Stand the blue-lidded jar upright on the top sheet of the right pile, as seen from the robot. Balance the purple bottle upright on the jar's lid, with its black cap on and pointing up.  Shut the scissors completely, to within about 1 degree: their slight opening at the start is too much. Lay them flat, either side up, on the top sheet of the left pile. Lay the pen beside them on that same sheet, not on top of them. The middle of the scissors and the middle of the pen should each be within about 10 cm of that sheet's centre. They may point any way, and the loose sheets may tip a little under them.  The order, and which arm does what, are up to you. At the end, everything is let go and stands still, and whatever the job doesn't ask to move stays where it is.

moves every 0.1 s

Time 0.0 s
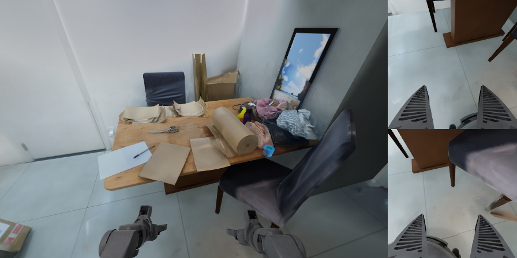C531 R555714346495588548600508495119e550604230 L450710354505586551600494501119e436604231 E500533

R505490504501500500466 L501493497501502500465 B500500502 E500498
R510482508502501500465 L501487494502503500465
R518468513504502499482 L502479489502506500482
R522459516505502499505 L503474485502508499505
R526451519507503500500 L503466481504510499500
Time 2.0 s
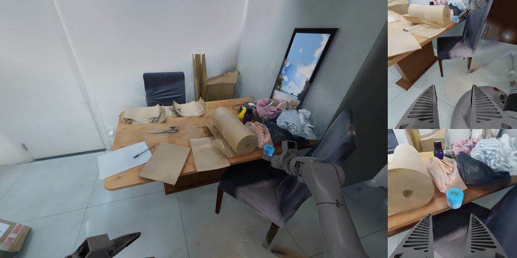C531 R606648413511560579598508480083e566600268 L464649306563561548564494424083e400558185 E500533

R515486531504502499500 L505491482503508498500
R510488523503501499500 L503494487502506498500
R506493512 L501496493501503499500
R503495506 L500498497
R500497502
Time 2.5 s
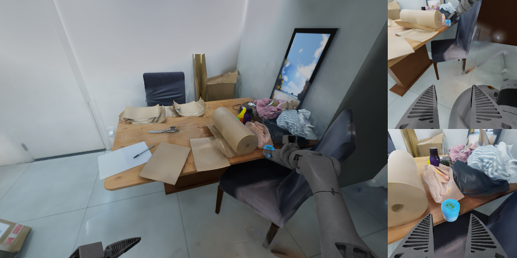C531 R610646421513557581597508479083e567598274 L464647302567559545559495419083e400555184 E500533

R500497501 L501498500
R500497501 L501498500
R500498501
R500498501
R500498501
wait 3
R501506510
R503512519
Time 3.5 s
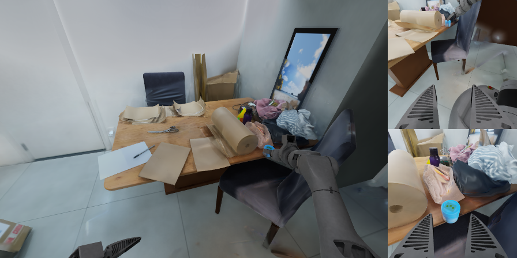C531 R610647423513557581598507479084e567596277 L465647302567558545559495419083e400555184 E500533

R504517528
R505518534
R504514529
R503508522
R502503511
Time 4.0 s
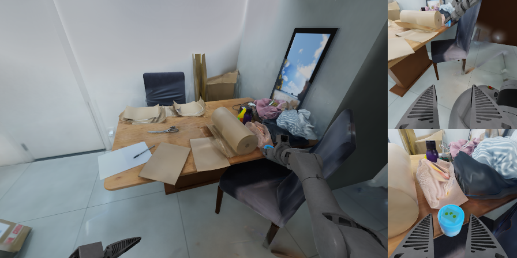C531 R612655435513557581598507479084e567590288 L465647302567558545559495419083e400555184 E500533

R501499504
hold
hold
hold
R500499500500500500460
R500499500500500500460
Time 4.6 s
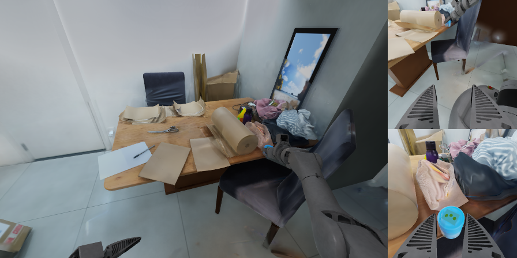C531 R612655436513557581598507479062e568589288 L465647302567558545559495419083e400555184 E500533

R500499500500500500460
R500499500500500500460
R500499500500500500460
R500500500500500500460
R500487500
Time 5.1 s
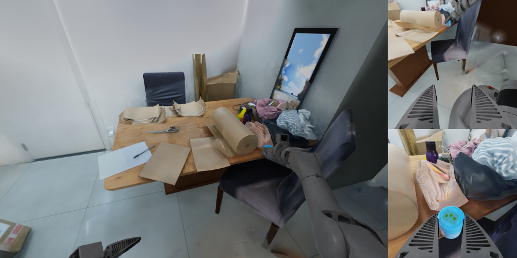C531 R612654436513557581598507479057e568589289 L465647302567558545559495419083e400555184 E500533

R500475500501500500490
R500455500
R501445497501500500490
R500434498502500500490
R499429499503500501490
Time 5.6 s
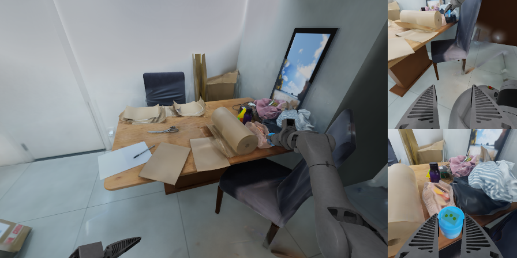C531 R612629436513555582598506480057e568588289 L465647302567558545559495419083e400555184 E500533

R475441508502498501490
R453457514500495501490
R436476519499493501490
R436485520499493501490
R442493517499494501490
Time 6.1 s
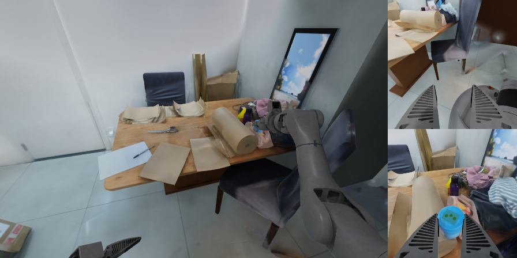C531 R587614443505556583599507489057e562583296 L465647302567558545559495419083e400555184 E500533

R451494514499495500490
R465496510499496500490
R474497508
R488499504
R494499501
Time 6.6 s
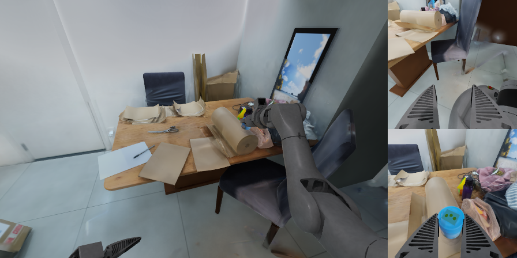C531 R573612447501557582600507494057e557580299 L465647302567558545559495419083e400555184 E500533

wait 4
B505501501
B510501502
B514502503
B519503504
B521503504
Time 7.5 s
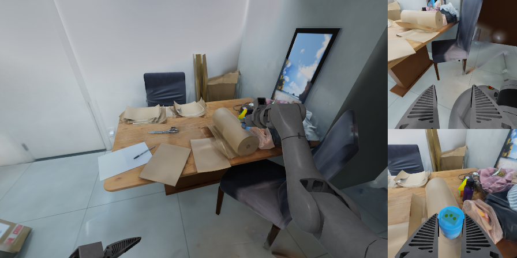C533 R577617447502557582599507493057e560585299 L468652302568558545558495419083e403560185 E500533

B522504504
B522504504
B522504504
B522504504
B522504504
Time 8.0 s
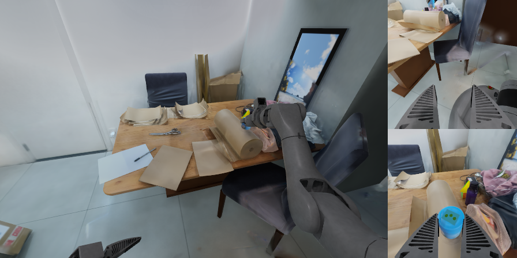C534 R574621447502557582599507493057e556589300 L464656303568558545558495419083e399564185 E500533

B522504504
B522504504
B522504504
B522504504
B522504504
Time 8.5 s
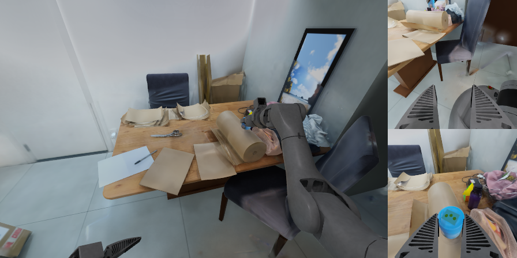C532 R577615446501557582600507493057e561583299 L468650301567558545559495419083e403558184 E500533

B522504505
B523504505
B523504504
B523504504
B522504504
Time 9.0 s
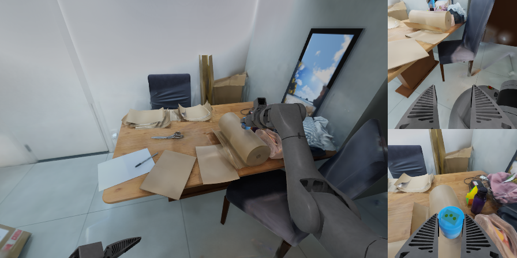C533 R574621446501557582600507493057e557589299 L465656301567558545559495419083e400564184 E500533

B522505504
B522505504
B522505504
B522504504
B523504504
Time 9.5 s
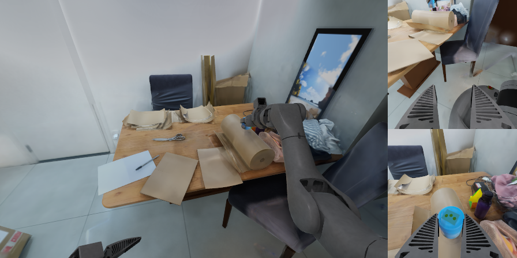C533 R574616448502557582599507493057e557584300 L465651303568558545558495419083e399559186 E500533

B523504504
B523504504
B522504504
B522504504
B522504505
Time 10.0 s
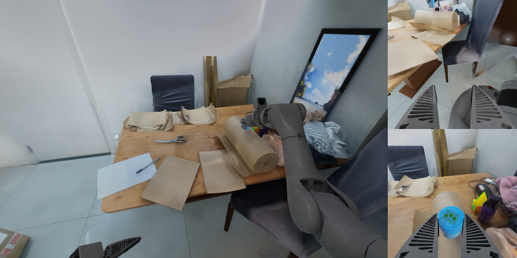C532 R576616446503557582599507491057e557584299 L465651304568558544557495418083e397559188 E500533

B522504505
B522504504
B522504504
B522504504
B522504504
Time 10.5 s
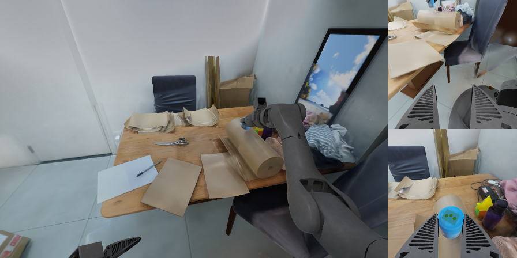C533 R577615447501557582600507494057e561583299 L469650301567558546559495419083e405558183 E500533

B523504504
B523504504
B523504504
B523504504
B522504504
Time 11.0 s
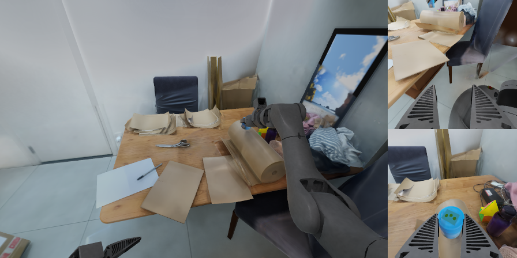C533 R577616445502557582599507492057e559584298 L467651301568558545558495419083e401559185 E500533

B522504504
B522504504
B522504504
B522504504
B522504504
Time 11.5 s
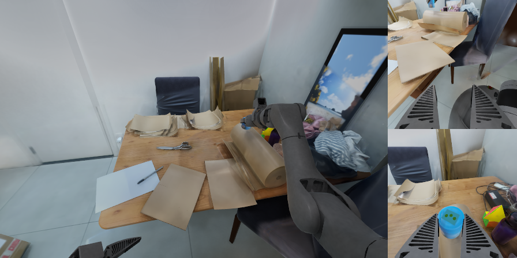C533 R575619446502557582599507493057e557587299 L465654301568558545558495419083e400562184 E500533

B523504504
B523504504
B523504504
B523504505
B522504505
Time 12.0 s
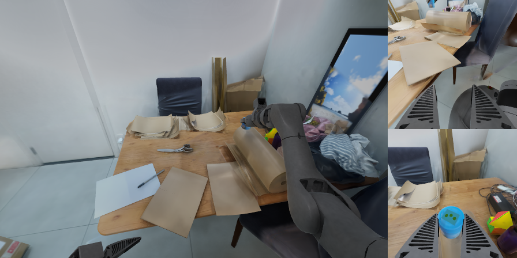C533 R575618445501557582600507494057e560585297 L468653299567558546559495420083e404560181 E500533

B522504504
B522504504
B522504504
B522504504
B522504504
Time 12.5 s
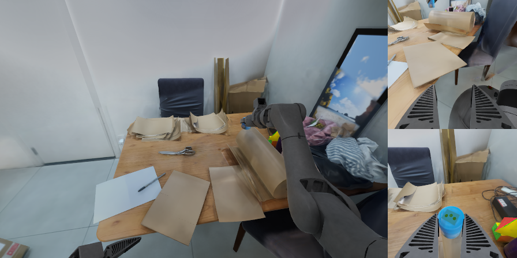C533 R576617446501557582599507493057e559585298 L467652301567558545559495419083e402560183 E500533

B522504504
B523504504
B523504504
B523504504
B523504504
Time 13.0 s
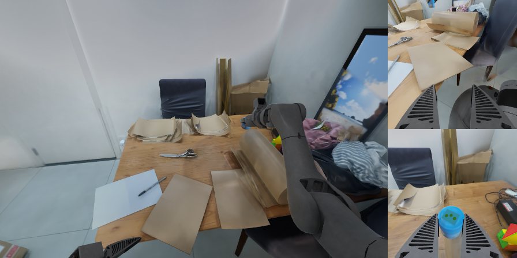C533 R574617452501557582600507494057e558585304 L465652306567558545559495419083e401560189 E500533

B522504504
B522504504
B522504504
B522504505
B522504504
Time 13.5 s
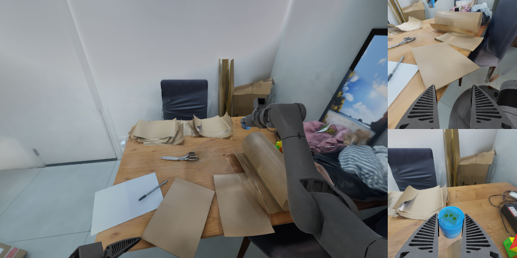C533 R573615448502557582599507493057e556582300 L464650303568558545558495419083e399557186 E500533

B522504504
B522504504
B523504504
B523504504
B523504504
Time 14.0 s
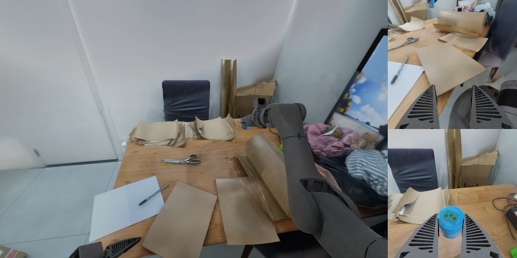C533 R575617446502557582599507492057e557585299 L465652302568558545558495419083e399560185 E500533

B523504505
B522504504
B522504504
B522504504
B522504504
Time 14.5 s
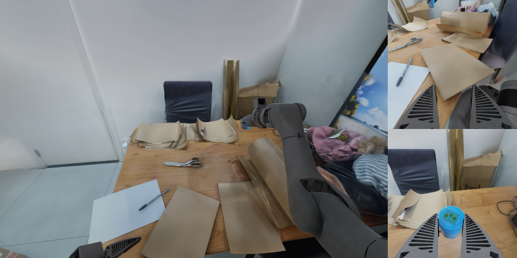C533 R576617446501557582600507493057e560585298 L468652301567558545559495419083e403560183 E500533

B523504505
B523504505
B523504504
B523504504
B522504504
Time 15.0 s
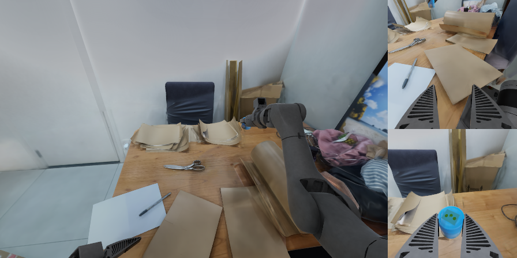C533 R574617447502557582599507492057e556585300 L464652303568558545558495419083e397560187 E500533

B522504504
B522504504
B522504504
B522504504
B523504504
